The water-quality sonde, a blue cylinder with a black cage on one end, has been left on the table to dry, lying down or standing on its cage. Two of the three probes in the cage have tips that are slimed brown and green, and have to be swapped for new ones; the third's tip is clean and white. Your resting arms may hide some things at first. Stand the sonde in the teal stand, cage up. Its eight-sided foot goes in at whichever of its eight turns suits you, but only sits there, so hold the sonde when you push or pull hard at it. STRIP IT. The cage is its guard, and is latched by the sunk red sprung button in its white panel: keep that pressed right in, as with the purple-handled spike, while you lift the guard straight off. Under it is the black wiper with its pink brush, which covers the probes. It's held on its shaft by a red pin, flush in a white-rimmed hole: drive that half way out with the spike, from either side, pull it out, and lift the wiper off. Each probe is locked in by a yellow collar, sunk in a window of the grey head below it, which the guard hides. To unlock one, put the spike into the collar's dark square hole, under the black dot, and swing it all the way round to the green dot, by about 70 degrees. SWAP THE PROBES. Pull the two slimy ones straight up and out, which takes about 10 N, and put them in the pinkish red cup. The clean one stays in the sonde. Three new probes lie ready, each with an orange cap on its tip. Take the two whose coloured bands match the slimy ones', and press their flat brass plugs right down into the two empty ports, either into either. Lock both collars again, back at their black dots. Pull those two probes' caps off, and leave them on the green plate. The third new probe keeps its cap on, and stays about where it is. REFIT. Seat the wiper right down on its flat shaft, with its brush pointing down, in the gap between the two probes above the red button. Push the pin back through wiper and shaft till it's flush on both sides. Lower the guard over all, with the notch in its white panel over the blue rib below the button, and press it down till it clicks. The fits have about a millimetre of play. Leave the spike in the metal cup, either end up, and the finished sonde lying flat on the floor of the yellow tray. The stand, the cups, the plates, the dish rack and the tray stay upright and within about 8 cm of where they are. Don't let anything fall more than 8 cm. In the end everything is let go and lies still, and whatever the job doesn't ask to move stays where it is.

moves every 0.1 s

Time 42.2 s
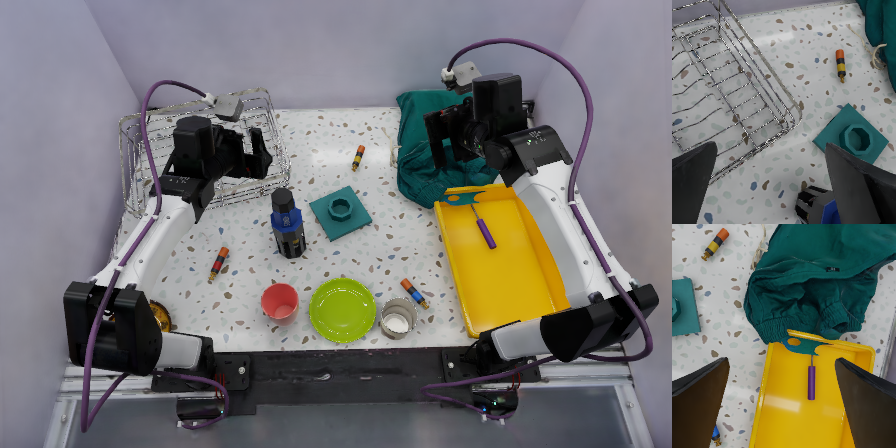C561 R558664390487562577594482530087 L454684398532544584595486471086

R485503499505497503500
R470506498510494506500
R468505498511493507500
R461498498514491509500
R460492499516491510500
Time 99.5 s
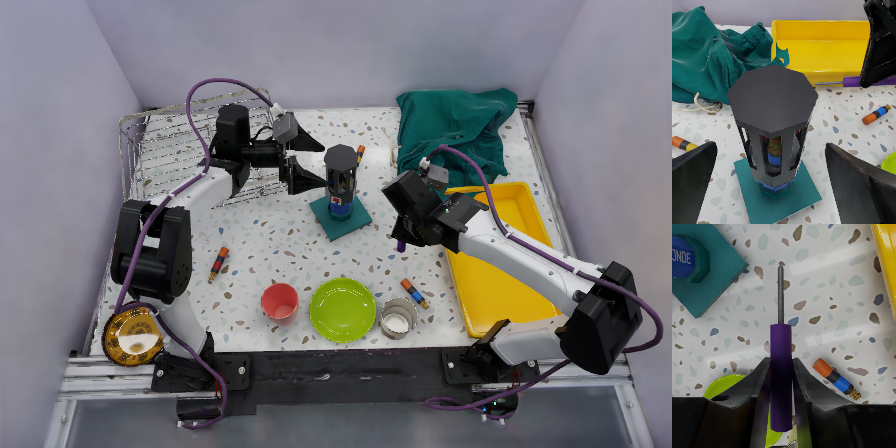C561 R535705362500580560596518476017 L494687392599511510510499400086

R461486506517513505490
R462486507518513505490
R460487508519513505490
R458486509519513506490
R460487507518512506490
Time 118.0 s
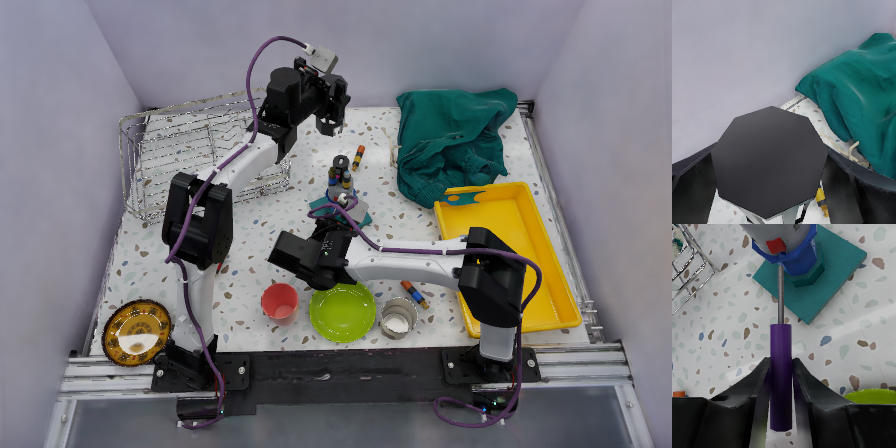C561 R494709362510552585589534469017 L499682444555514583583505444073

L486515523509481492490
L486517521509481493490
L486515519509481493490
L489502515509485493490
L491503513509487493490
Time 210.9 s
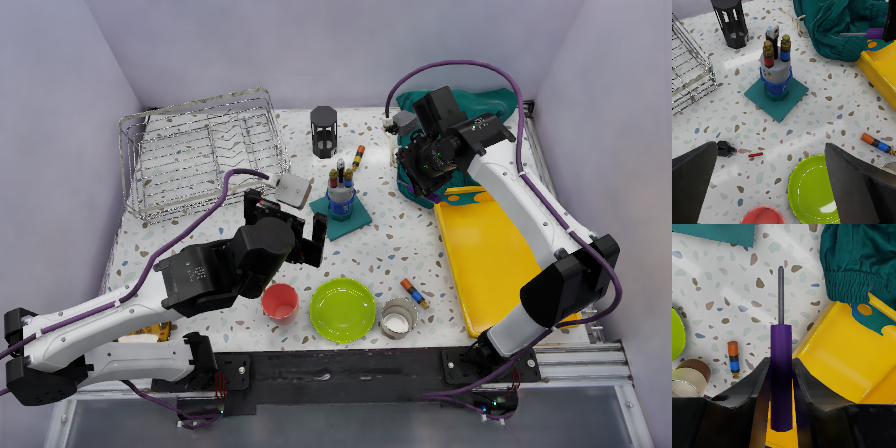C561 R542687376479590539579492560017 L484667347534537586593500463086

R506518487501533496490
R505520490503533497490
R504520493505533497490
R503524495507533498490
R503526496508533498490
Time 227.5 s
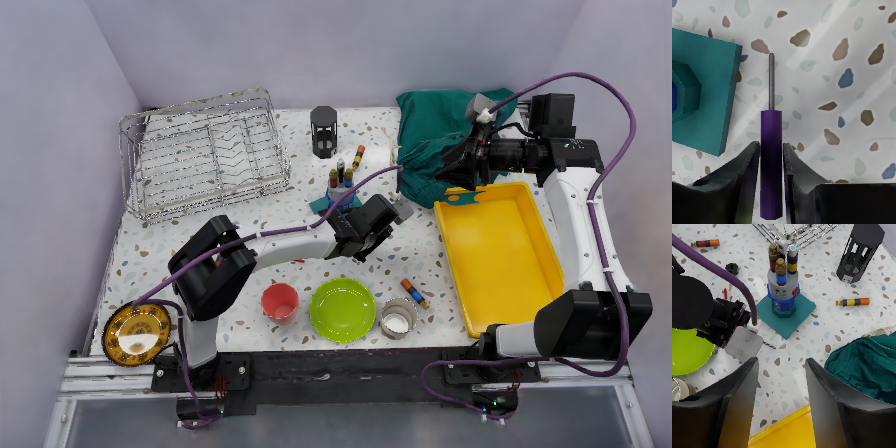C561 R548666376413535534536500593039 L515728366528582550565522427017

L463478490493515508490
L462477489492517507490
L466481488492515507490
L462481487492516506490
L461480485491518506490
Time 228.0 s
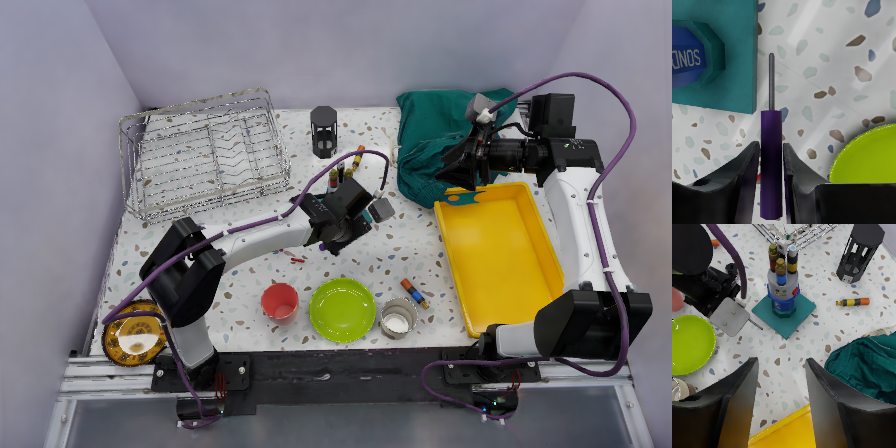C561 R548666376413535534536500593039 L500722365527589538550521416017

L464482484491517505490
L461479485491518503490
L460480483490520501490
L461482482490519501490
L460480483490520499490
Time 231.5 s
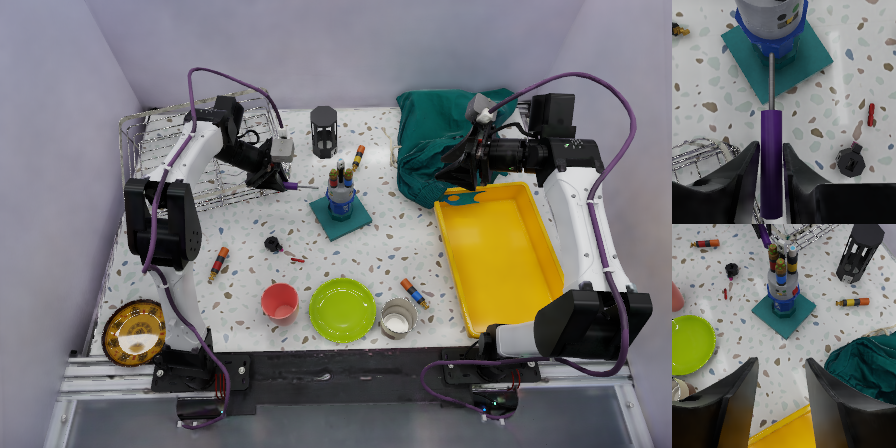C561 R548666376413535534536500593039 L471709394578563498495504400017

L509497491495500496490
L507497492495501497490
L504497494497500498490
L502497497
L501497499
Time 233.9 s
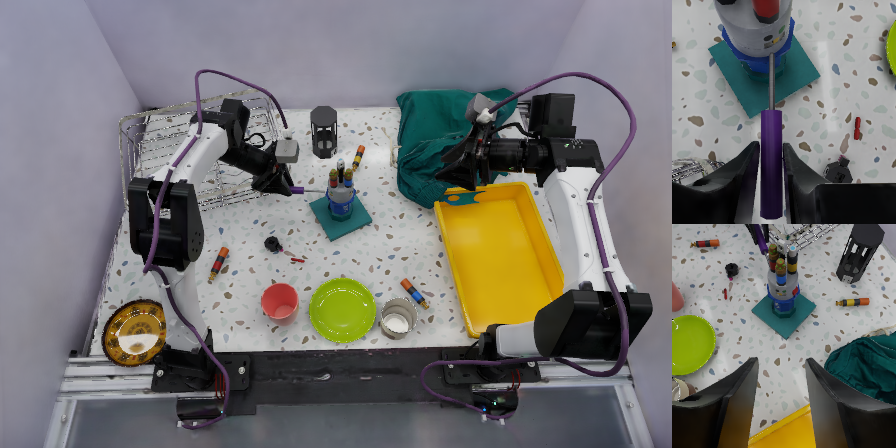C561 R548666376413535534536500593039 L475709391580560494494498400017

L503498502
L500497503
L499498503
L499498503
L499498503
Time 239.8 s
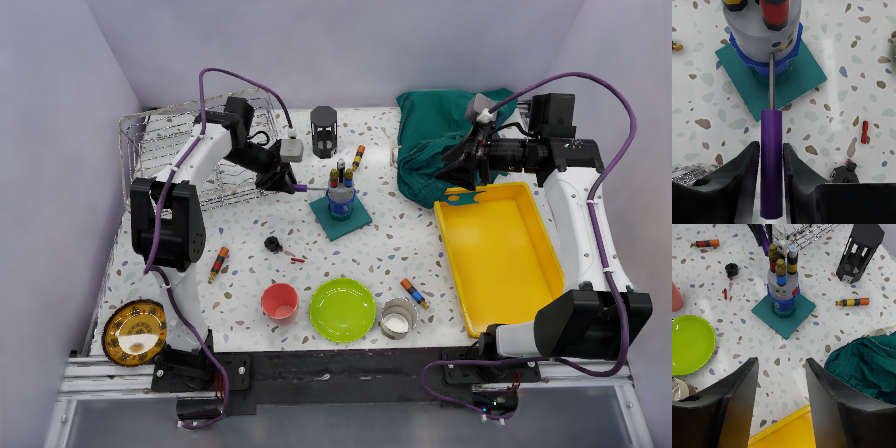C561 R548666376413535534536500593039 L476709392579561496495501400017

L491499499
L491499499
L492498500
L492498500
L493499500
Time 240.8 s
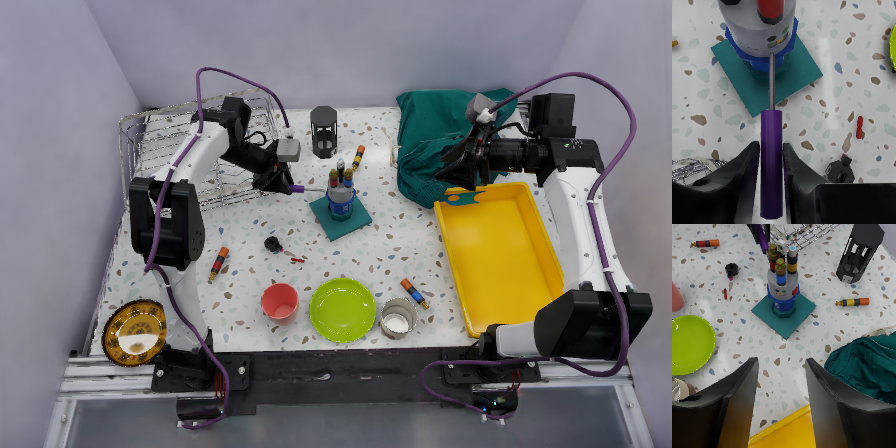C561 R548666376413535534536500593039 L475709392579561495495499400017

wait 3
L503500501501499500490
L506500502
L506500501
L508500499
L509501497
L508501497
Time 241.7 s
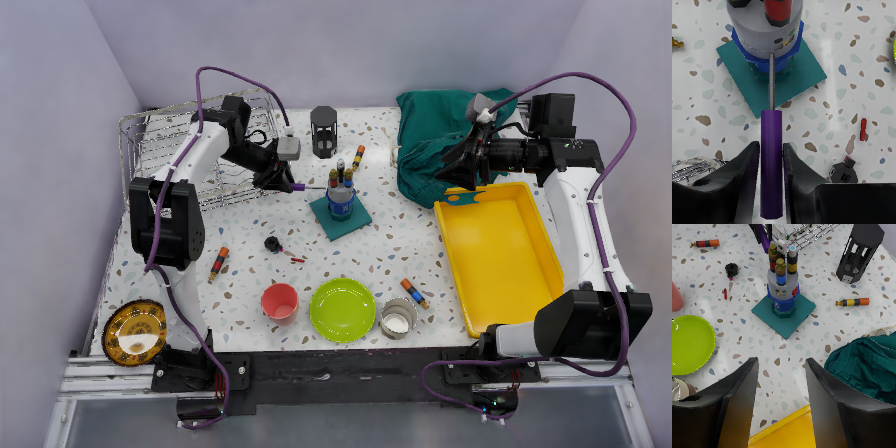C561 R548666376413535534536500593039 L475709393580561496496500400017

L508501496
L506501494
L505501494
L505501494
L504501494
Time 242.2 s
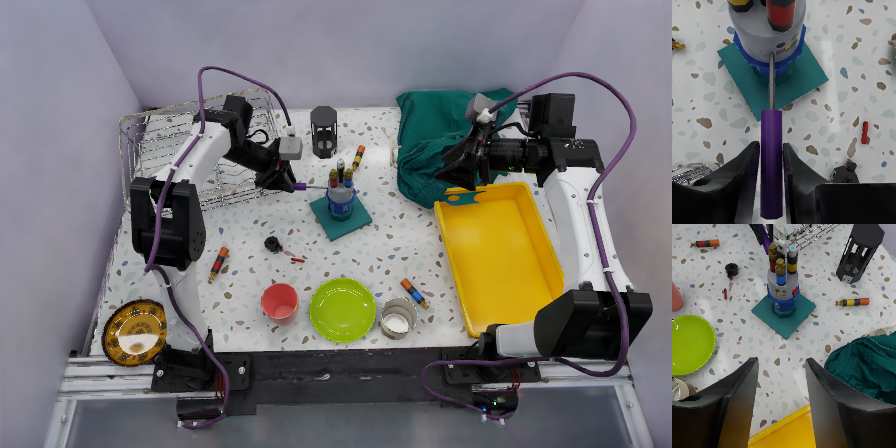C561 R548666376413535534536500593039 L476709393580560496496499400017

L504501494
L503499496
L503496498
L502496498
L502497498
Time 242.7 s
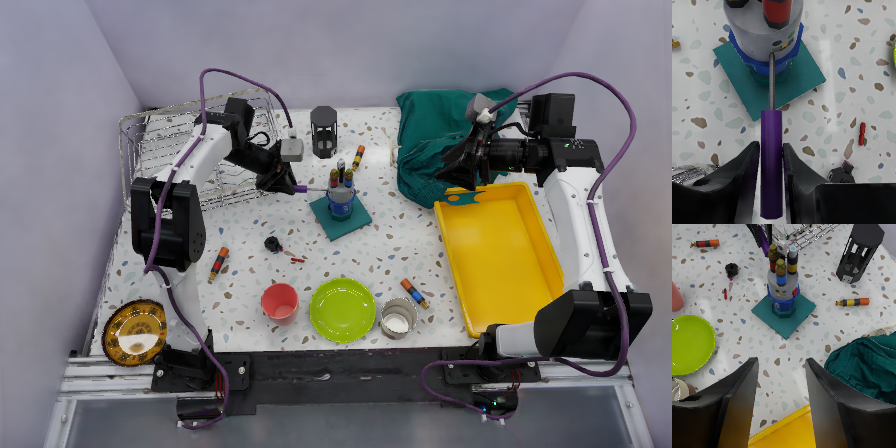C561 R548666376413535534536500593039 L476710392579561497497498400017

L502497498
L502497498
L502498499
L502498499
L502498499
L502498499
L502498499
L502498499
L502498499
L502498499
L502498499
L502498499
L501498499
L502498499
L498498499
L495499500500500500490
L493499500
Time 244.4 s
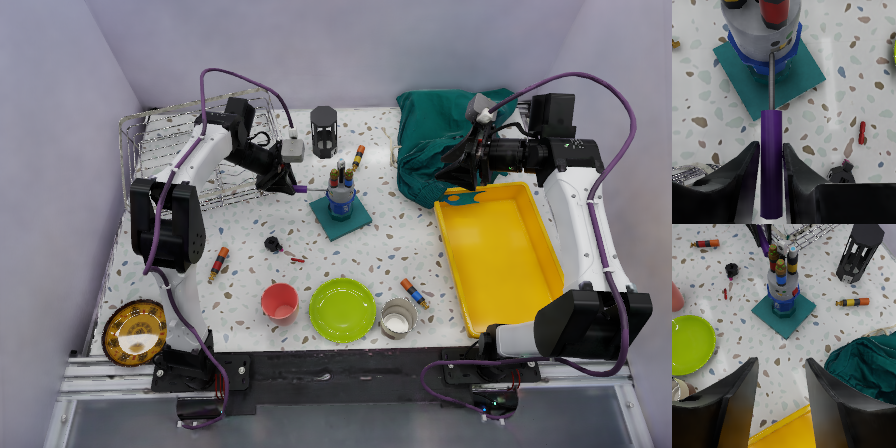C561 R548666376413535534536500593039 L477709391579561496496499400017

L490499501501500501490
L487501503
L485502505501498503490
L486502506500497503490
L486502505500497503490
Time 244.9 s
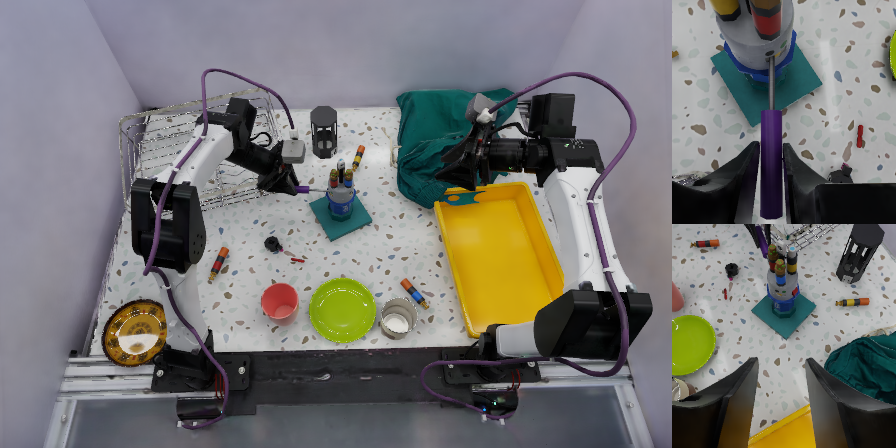C561 R548666376413535534536500593039 L478709391580560495494500400017

L486502505500497503490
L486502505500497503490
L486502505500497503490
L488502505500498503490
L489502504500498503490
L491501505501498502490
L494502507502499502490
L496502506502499502490
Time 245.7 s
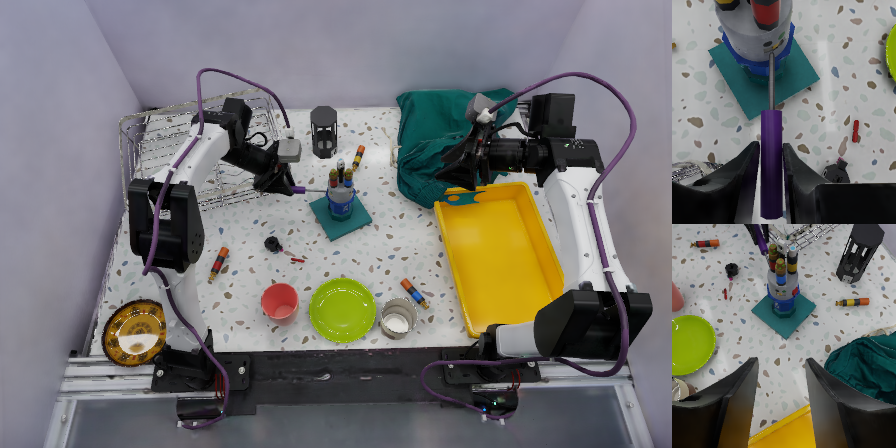C561 R548666376413535534536500593039 L476708391580560495495498400017

L497502505502499502490
L498504503
L498504502
L499503501
L500503501
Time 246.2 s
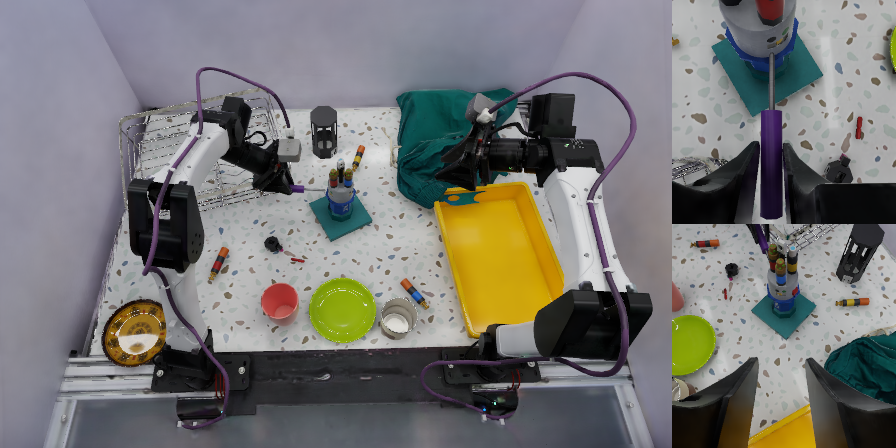C561 R548666376413535534536500593039 L475708391578562496496499400017

L500502501
hold
L500502499
L500502499
L500502498
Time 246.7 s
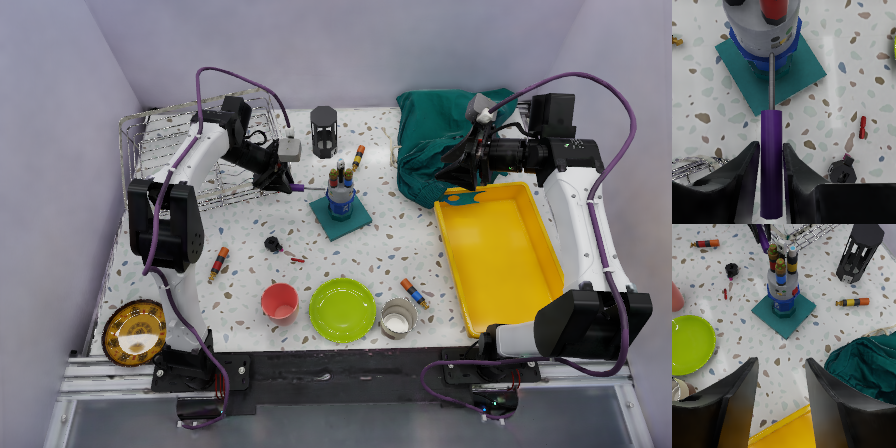C561 R548666376413535534536500593039 L475708392578562497496500400017

L500502498
L500502498
L500502498
L500502498
hold
hold
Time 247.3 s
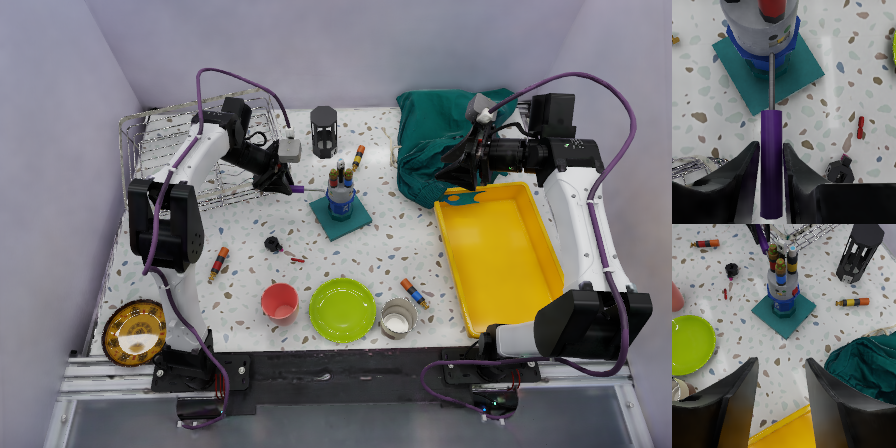C561 R548666376413535534536500593039 L475709391578562497496499400017

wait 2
L502499500
L503498500
L503498500
L503498500
L503498500
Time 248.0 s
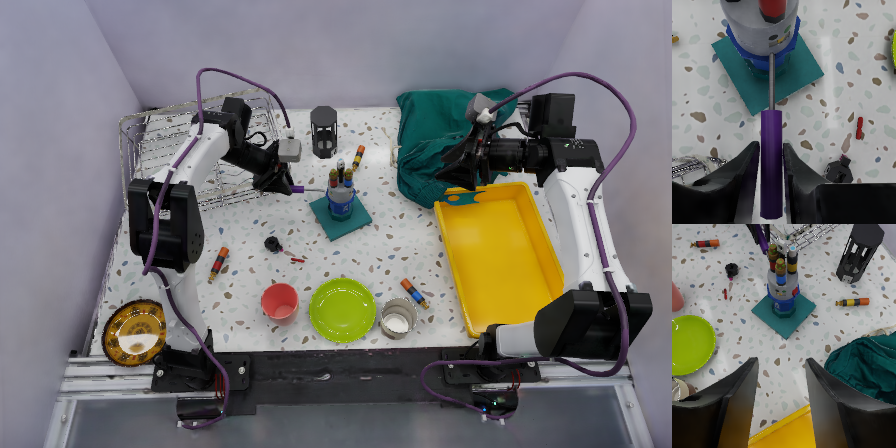C561 R548666376413535534536500593039 L475709391578562497497499400017

L503498500
L503498500
L502498500
L501498501
L501498501
L501498501
L501498501
L500498501
hold
hold
L500498501
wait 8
L502500499
L504499499
L506500499
L508500499
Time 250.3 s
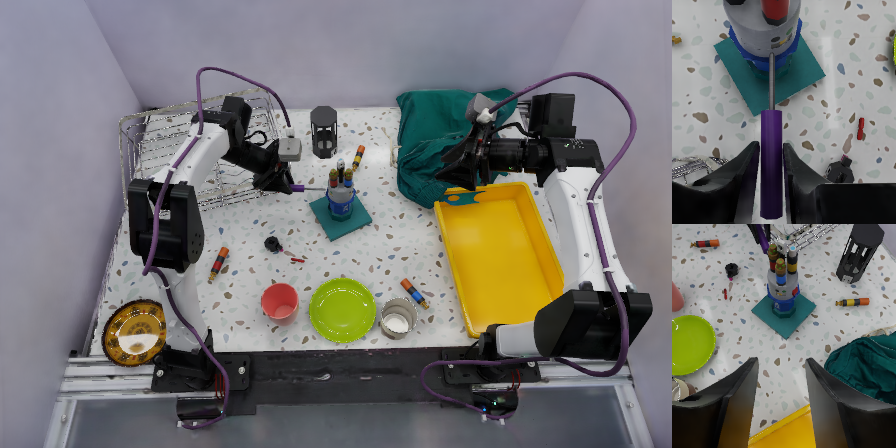C561 R548666376413535534536500593039 L475709392578562497497499400017

L509499498
L509500498
L507500499
L504500499
L503500499
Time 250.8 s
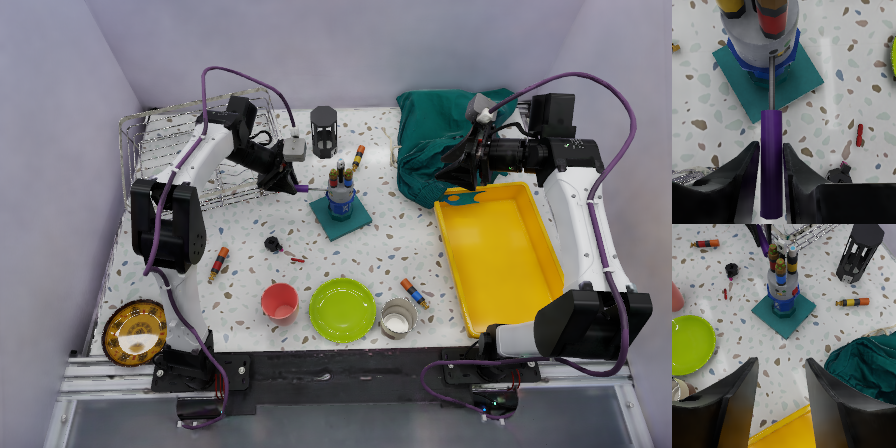C561 R548666376413535534536500593039 L477708391579562496496499400017

hold
hold
hold
hold
hold
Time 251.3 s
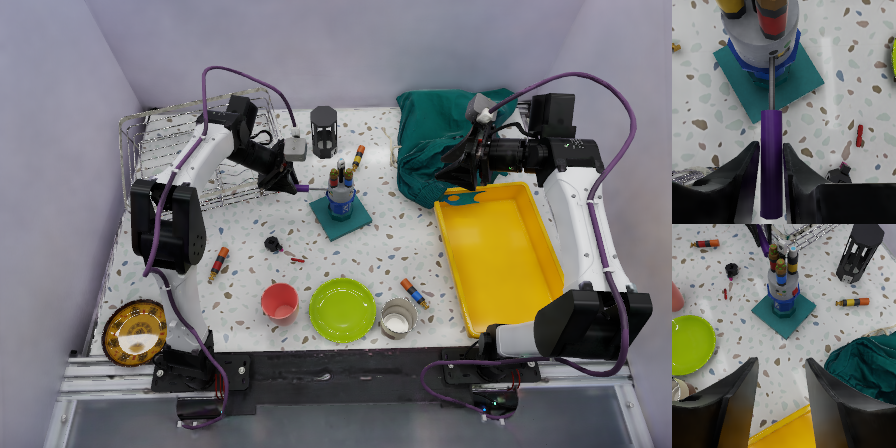C561 R548666376413535534536500593039 L478708391578562497497499400017

hold
hold
hold
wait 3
L503501500
L506501500
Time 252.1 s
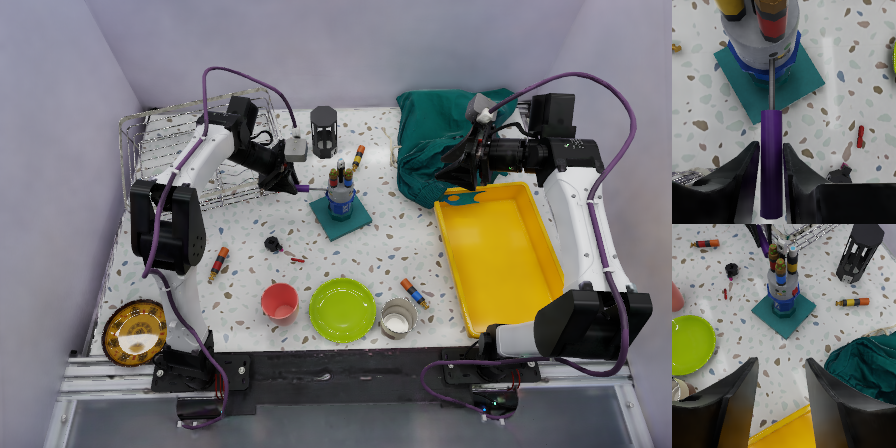C561 R548666376413535534536500593039 L478708391578562497497500400017

L509502499
L510502498
L507502498
L503501498
hold
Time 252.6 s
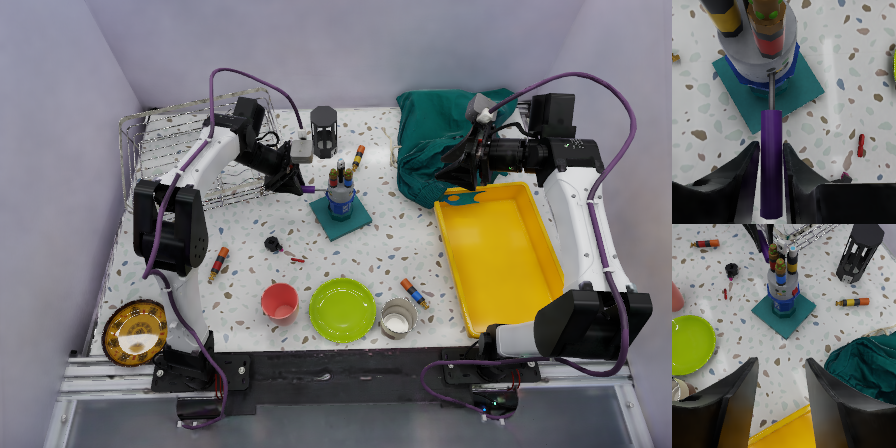C561 R548666376413535534536500593039 L481709391579562497496500400017

hold
L501500504501495499490
L504499510503490498490
L504498508503484498490
L504496507503480498490
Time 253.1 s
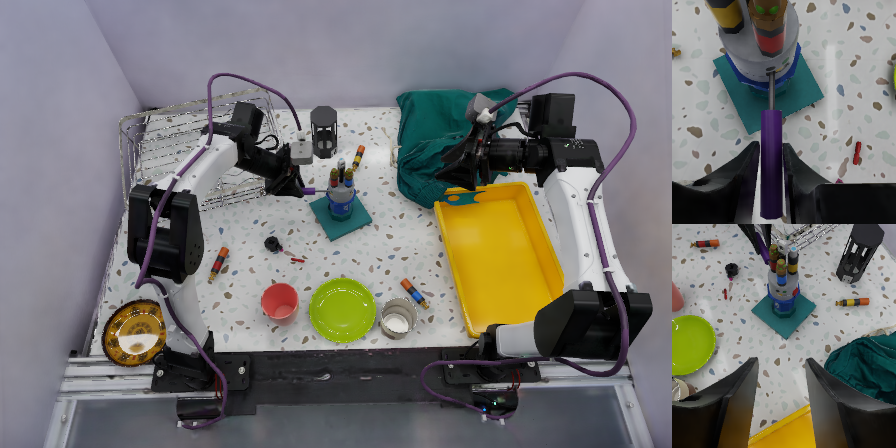C561 R548666376413535534536500593039 L481709390579561503505499400017

L503496506503477499490
L503496505503477499490
L504496505502476499490
L503497505502476499490
L503497505502476500490
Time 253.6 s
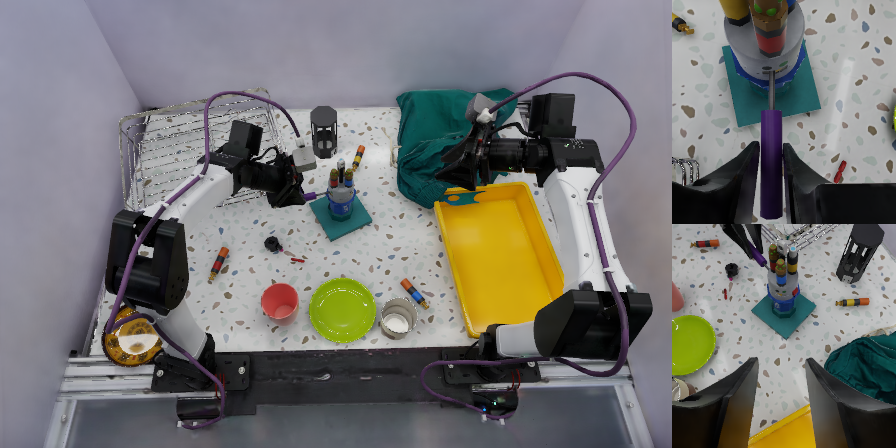C561 R548666376413535534536500593039 L482709385576561523529499404017

L503498504502475500490
L503498504502475500490
L503498504502474499490
L502499504501474499490
L502499504501474499490
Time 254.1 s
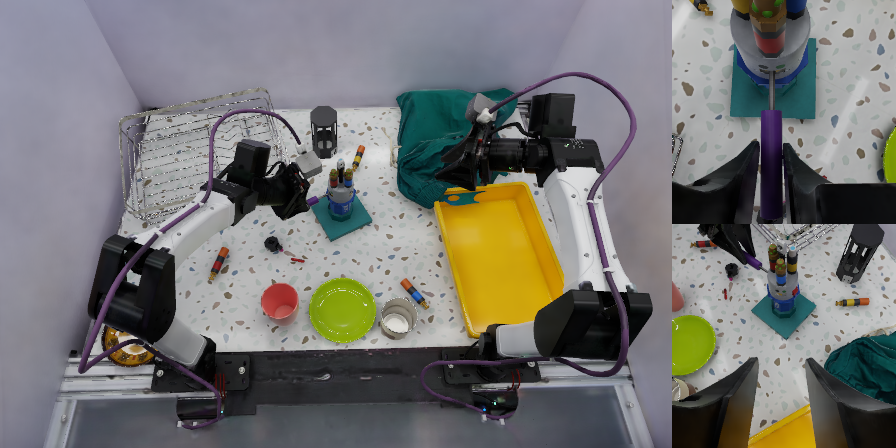C561 R548666376413535534536500593039 L483709382569561539550499414017

L502499505501474500490
L502499504501474500490
L501500504501474500490
L501500504502473500490
L501500504502473500490
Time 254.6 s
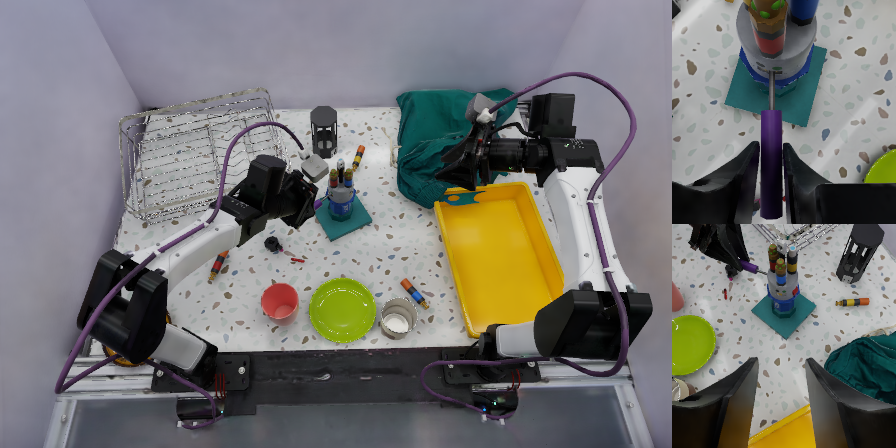C561 R548666376413535534536500593039 L486709378555562556572499430017

L500501504502473500490
L500501504502473500490
L500501503502472500490
L499501503502472500490
L499501503502472501490
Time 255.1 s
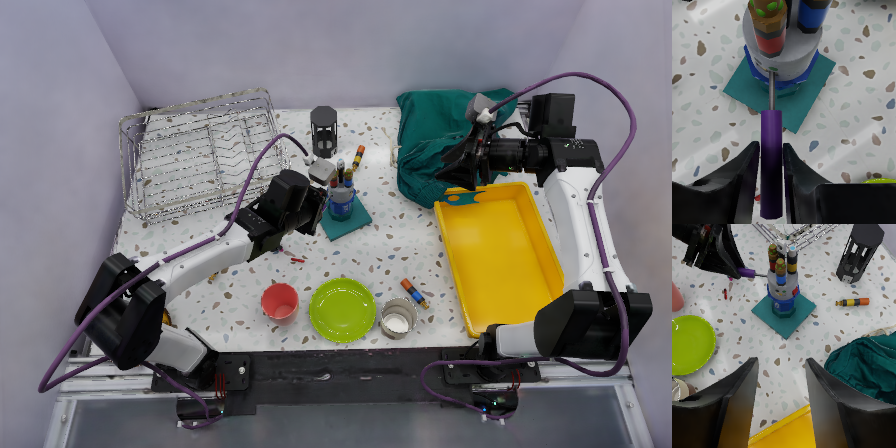C561 R548666376413535534536500593039 L489709376540561568587499450017

L499502502501472501490
L499502503501472501490
L500502504501478502490
L501502505500483503490
L501501505500488503490
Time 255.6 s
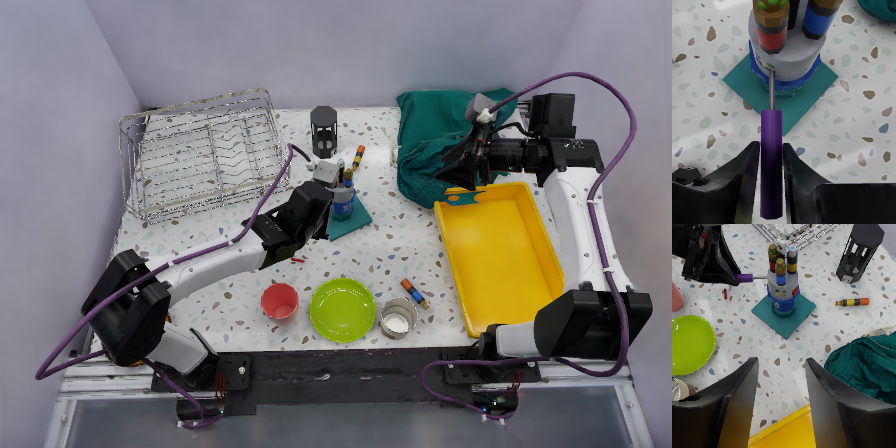C561 R548666376413535534536500593039 L492709374527560575595497468017

L502501505500490503490
L503501504501492503490
L504501504501493504490
L503501504501494503490
L503501504501495503490
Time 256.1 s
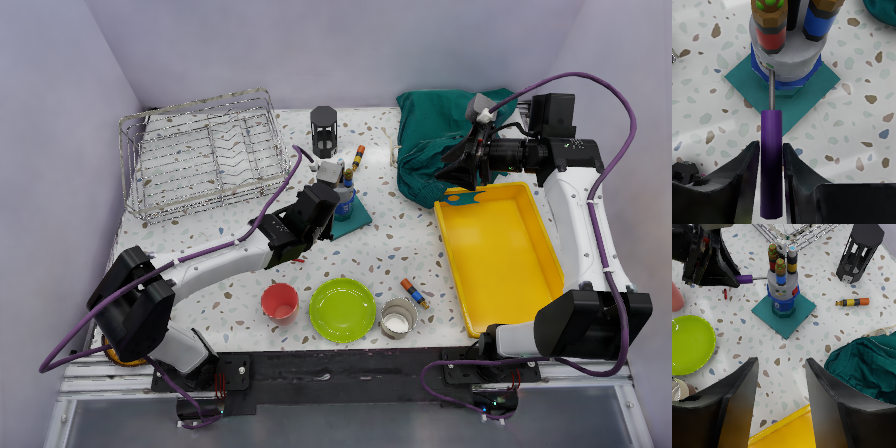C561 R548666376413535534536500593039 L493709373522561576596499473017

L503501504500496502490
L502501505500496502490
L502501505500496502490
L503501504500496502490
L502501504500496501490
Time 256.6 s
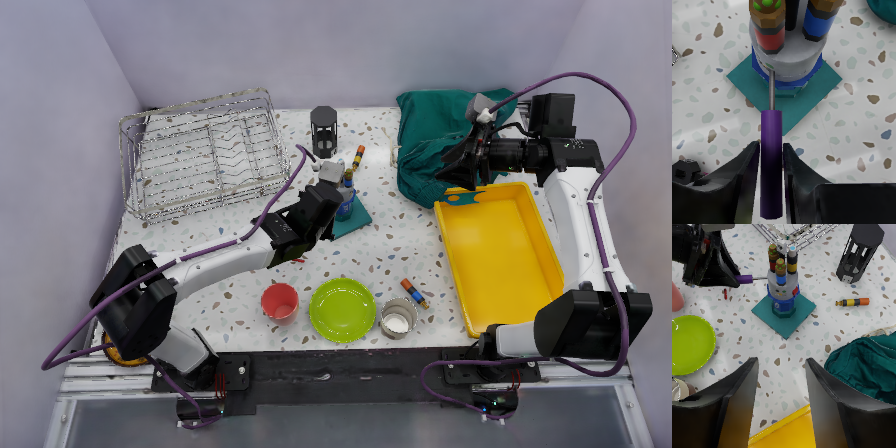C561 R548666376413535534536500593039 L493709373520561576597501474017

L502502504501497500490
L502502504
L501502504
L501502504
L501501504
L501501504
L501501504501507498490
L502500504501515498490
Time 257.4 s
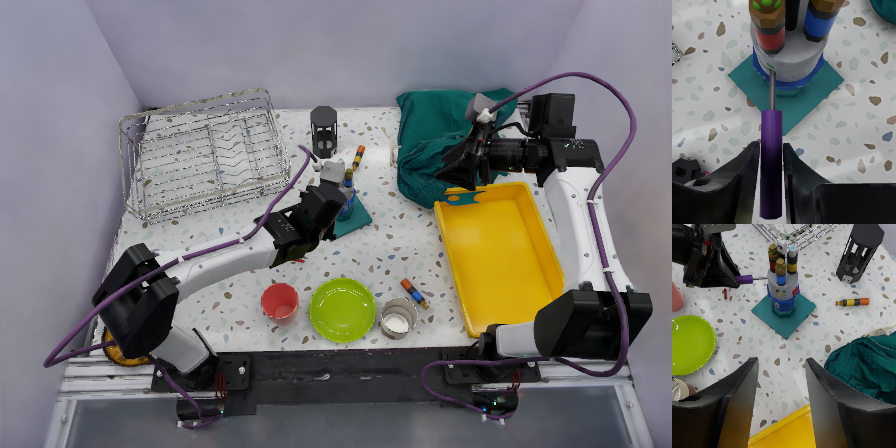C561 R548666376413535534536500593039 L493709373519562577597502475017

L496501501501516499490
L492501498501514498490
L488502490500510499490
L484502483500506502490
L480495477499504504490
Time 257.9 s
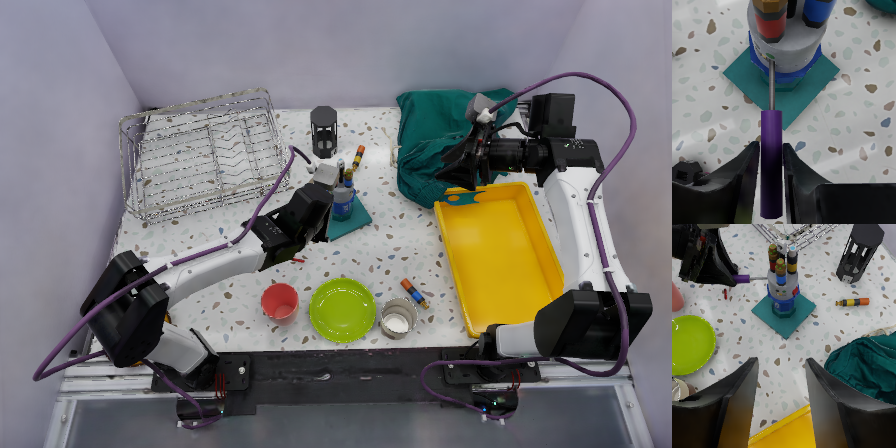C561 R548666376413535534536500593039 L491709371527562574595498468017

L477489474499503505490
L475484467499501504490
L473483460500498503490
L473489463500497503490
L488503475496489503490
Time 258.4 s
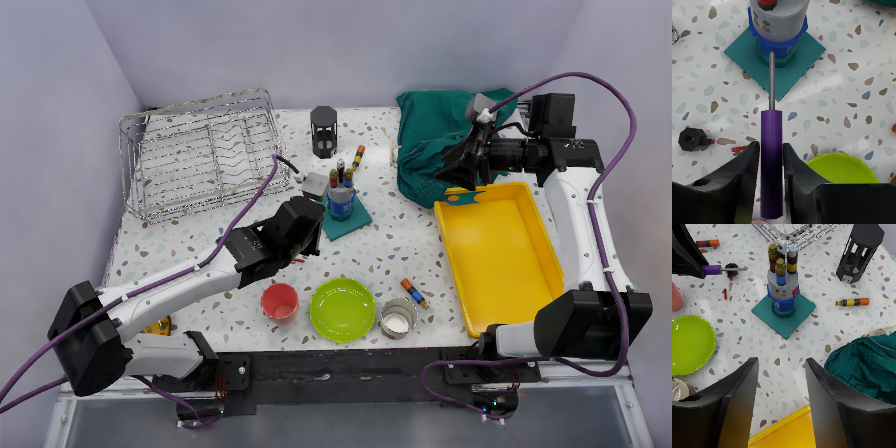C561 R548666376413535534536500593039 L488701360529561574594495467017

L503516489493482503490
L519526498491478505490
L527522505493477504490
L519514507496480503490
L518509509499480503490
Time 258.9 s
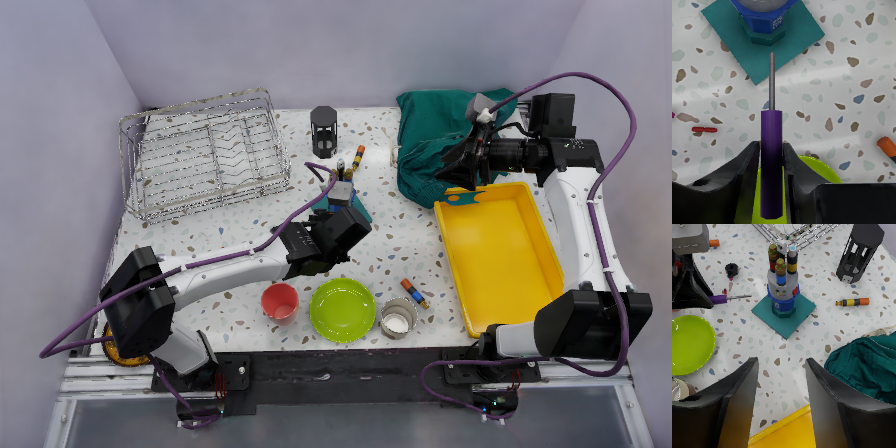C561 R548666376413535534536500593039 L500710358512571570599494488017

L518510509500479505490
L518511508501481506490
L518516507502482508490
L515516507503482509490
L515512509504483509490
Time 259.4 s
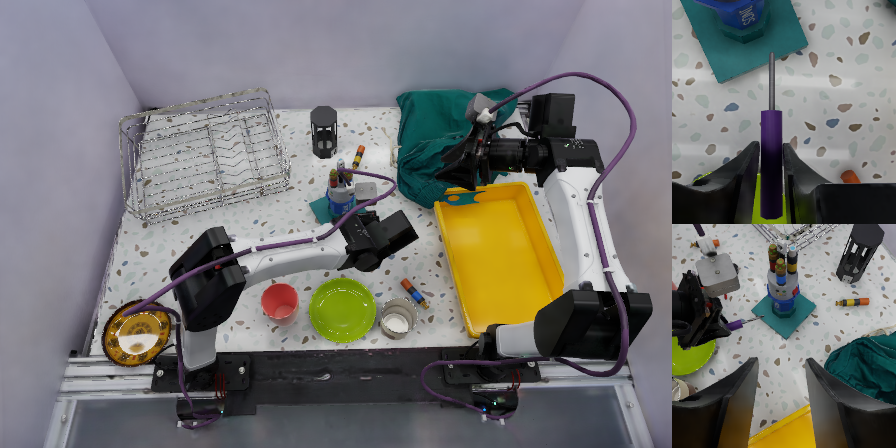C561 R548666376413535534536500593039 L515717361496572569599496510017

L517512509507483510490
L515513508508484512490
L512510508509486513490
L513510509509489511490
L511508511509491510490
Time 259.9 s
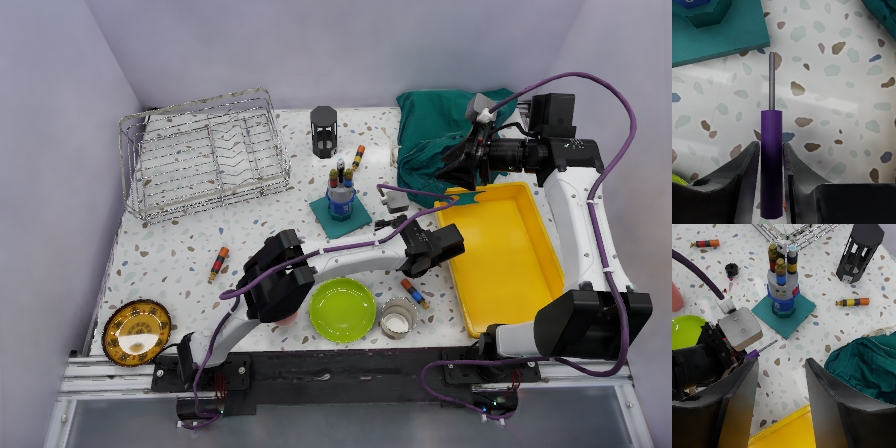C561 R548666376413535534536500593039 L530725363482568572596497527017

L509503513509494509490
L509505520509496507490
L506507524508498508490
L500504522506500508490
L495505525504501507490
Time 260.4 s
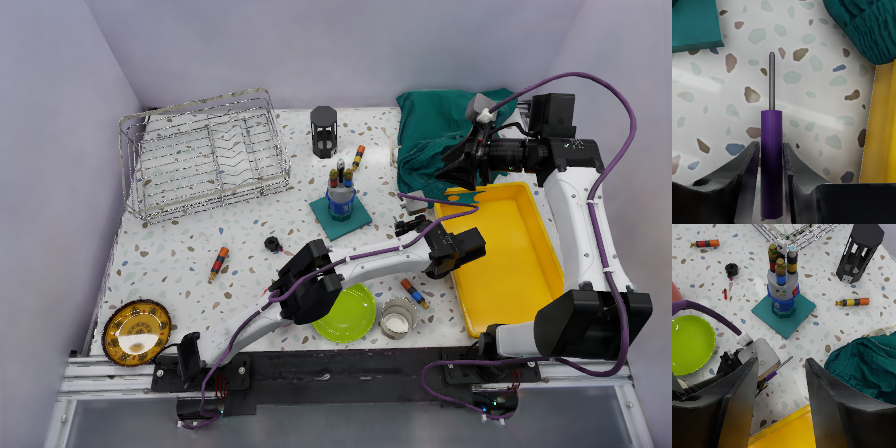C561 R548666376413535534536500593039 L541730368480563575595492531017

L488505524503502508490
L488504528503502507490
L486506527502502508490
L482510520501501510490
L480514513500501511490
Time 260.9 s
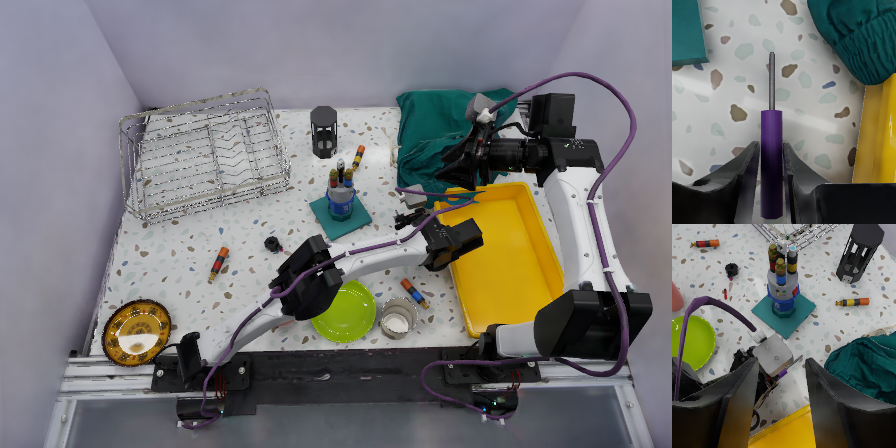C561 R548666376413535534536500593039 L542731374482562576594489531017

L479515508500501512490
L478515507500501512490
L478514507500501512490
L478513507500501512490
L479511507500501512490
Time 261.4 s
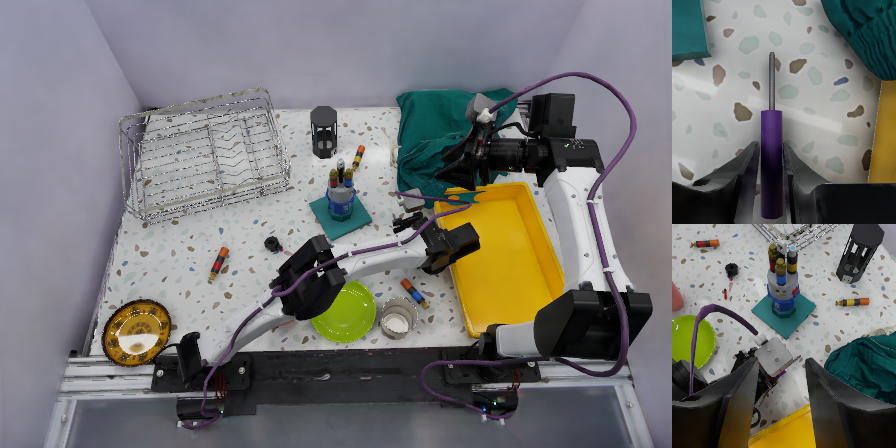C561 R548666376413535534536500593039 L541735373481562576595491531017

L480509508500501511490
L480507508500501511490
L480505508500501511490
L480504508500501510490
L480504508500501510490
L480504508500501511490
